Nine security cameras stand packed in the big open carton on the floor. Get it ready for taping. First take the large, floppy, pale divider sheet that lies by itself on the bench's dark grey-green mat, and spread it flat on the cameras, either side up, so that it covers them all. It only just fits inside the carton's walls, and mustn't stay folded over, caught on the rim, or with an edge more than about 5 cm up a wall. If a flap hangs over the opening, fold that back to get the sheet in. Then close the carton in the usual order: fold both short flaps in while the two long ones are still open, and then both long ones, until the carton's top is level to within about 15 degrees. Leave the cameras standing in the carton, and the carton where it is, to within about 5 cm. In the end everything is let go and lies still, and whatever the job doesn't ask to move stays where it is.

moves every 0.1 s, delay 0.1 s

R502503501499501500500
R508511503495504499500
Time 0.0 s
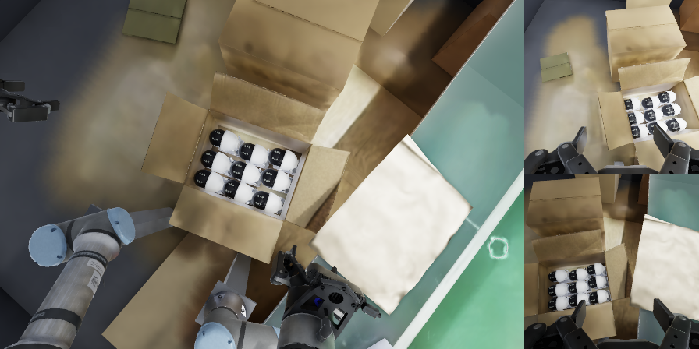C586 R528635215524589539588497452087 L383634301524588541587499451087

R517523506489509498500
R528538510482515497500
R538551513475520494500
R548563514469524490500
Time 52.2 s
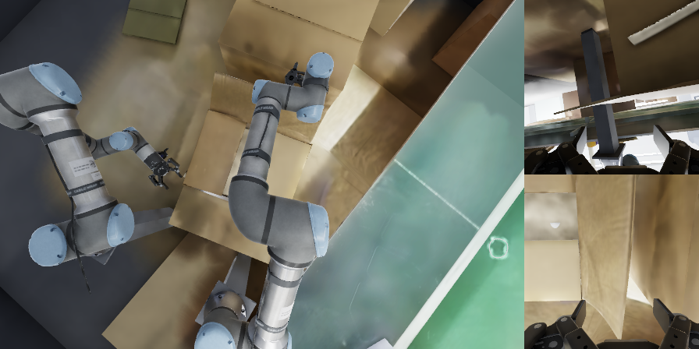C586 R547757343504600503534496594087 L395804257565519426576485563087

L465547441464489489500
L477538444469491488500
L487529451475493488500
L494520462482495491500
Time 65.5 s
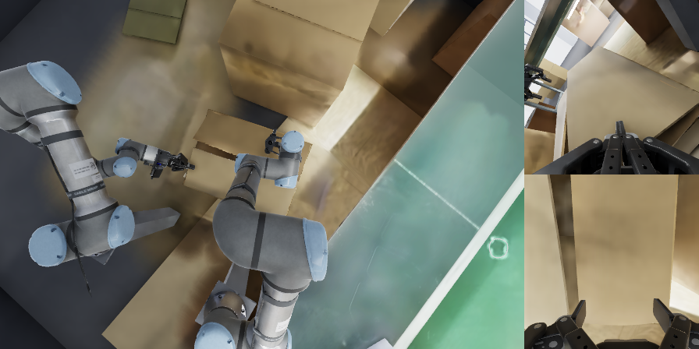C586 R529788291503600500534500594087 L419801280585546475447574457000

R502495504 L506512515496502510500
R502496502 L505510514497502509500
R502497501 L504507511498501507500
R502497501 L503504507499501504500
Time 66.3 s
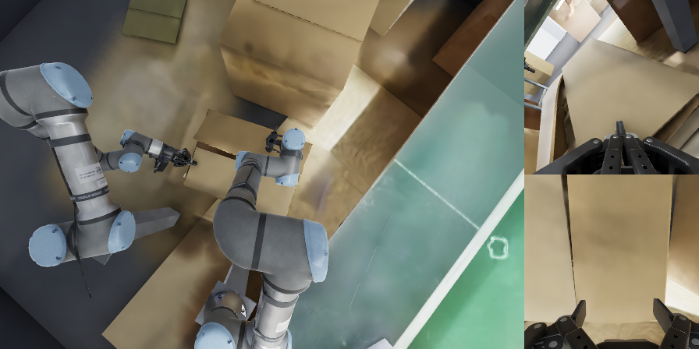C586 R530786292503600500534499594087 L421804285579555471439565455000

L494478503500500500540
L492477504500500500540
L491477504500500500540
L491477504500500500527
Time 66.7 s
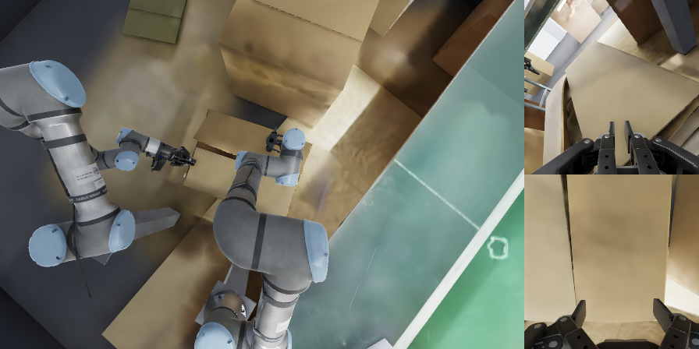C586 R530786292503600500534499594087 L419799285579554471438565455024

L491477504500500500511
L492479503
L492480503500500500540
L491482503501500500540
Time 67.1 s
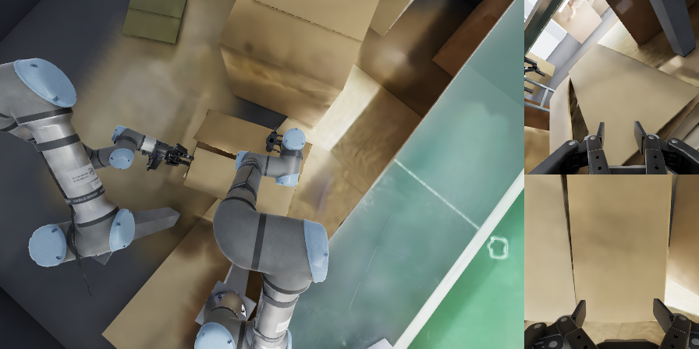C586 R530786292503600500534499594087 L417794286579554471438565455043

L491484504501500500540
L492485504501500500540
L492487504500500500527
L493488503500500500511
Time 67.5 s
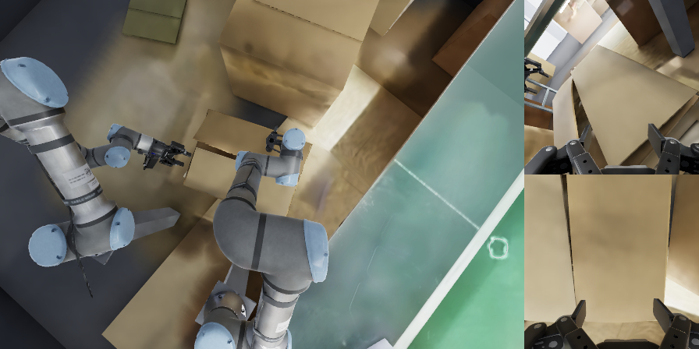C586 R530786292503600500534499594087 L416791287579555471438565455076

L494489503
L494490502
L495491502
L495492502
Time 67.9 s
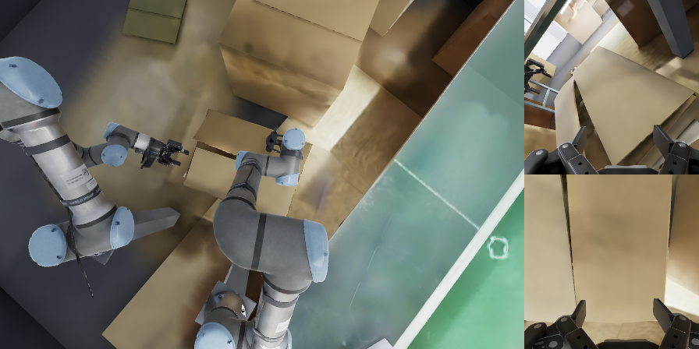C586 R530786292503600500534499594087 L414788287579555471438565455087

L496492502
L496493502
L497494502
L497494501
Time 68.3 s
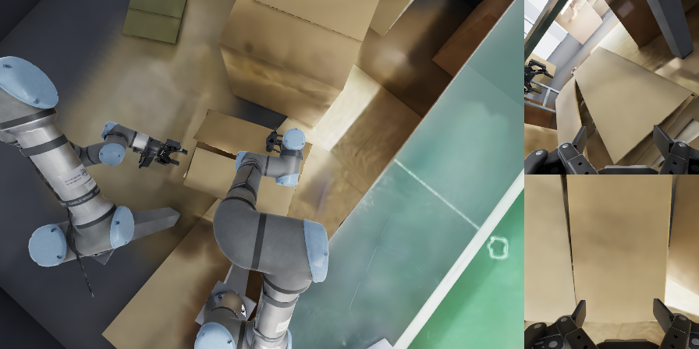C586 R530786292503600500534499594087 L413786288579555471438565455087

L497495501
L497495501
L498495501
L498495501
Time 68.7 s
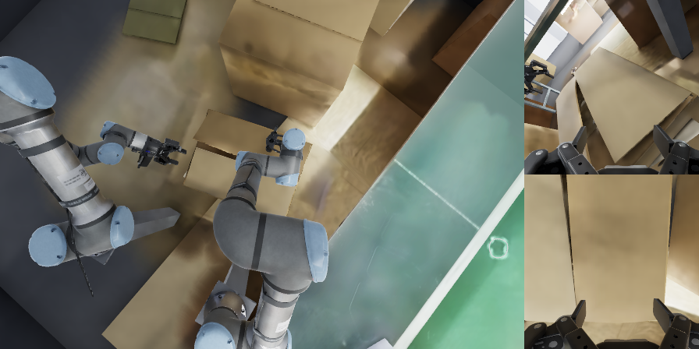C586 R530786292503600500534499594087 L412785288579555471438565455087

L498495501
L498495501
L498495501
L498495502
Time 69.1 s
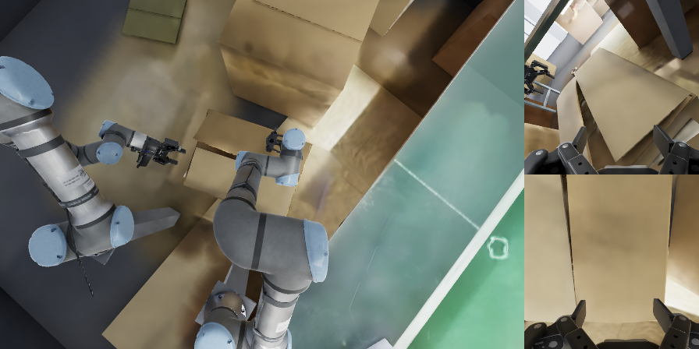C586 R530786292503600500534499594087 L412784288579555471438565455087

L498496502
L497496502
L498497501
L498497501
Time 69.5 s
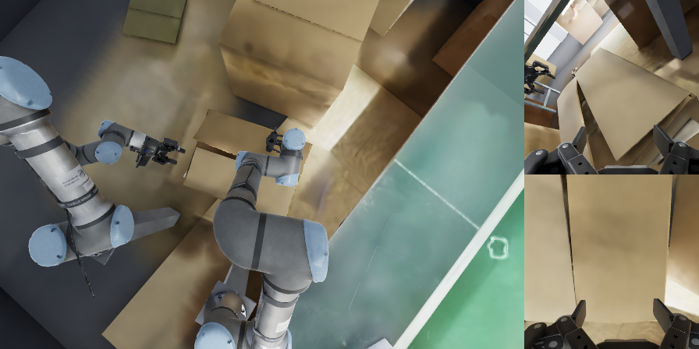C586 R530786292503600500534499594087 L411784288579555471438565455087

L499498501
L500498500
hold
hold
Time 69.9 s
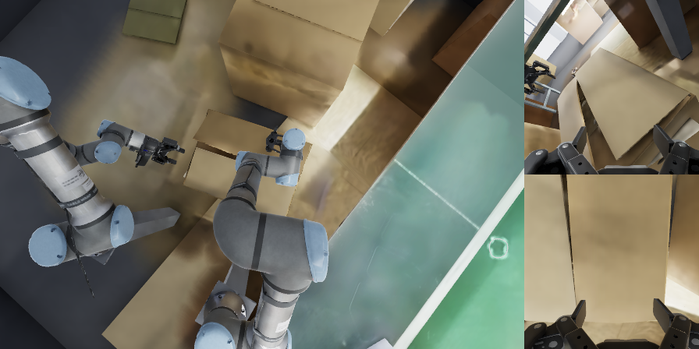C586 R530786292503600500534499594087 L411783289579555471438565455087

hold
hold
hold
hold
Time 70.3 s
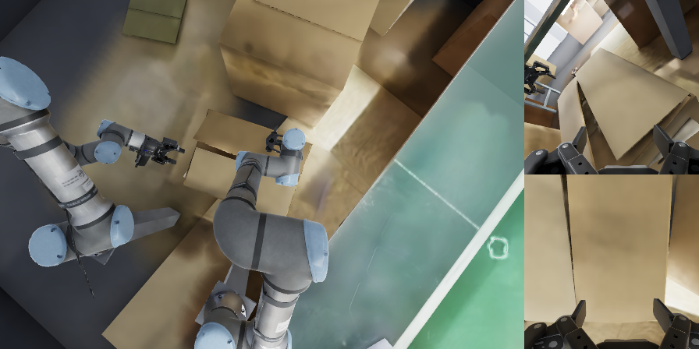C586 R530786292503600500534499594087 L411783289579555471438565455087

hold
hold
hold
hold
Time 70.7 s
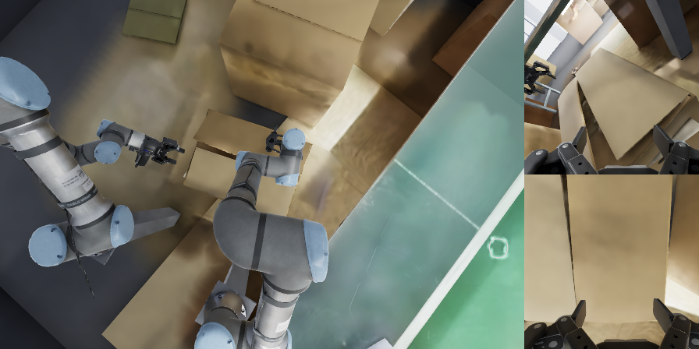C586 R530786292503600500534499594087 L411783289579555471438565455087

hold
hold
hold
hold
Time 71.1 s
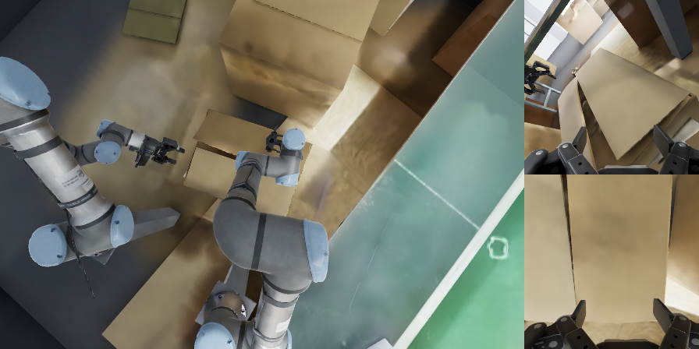C586 R530786292503600500534499594087 L411783289579555471438565455087

done
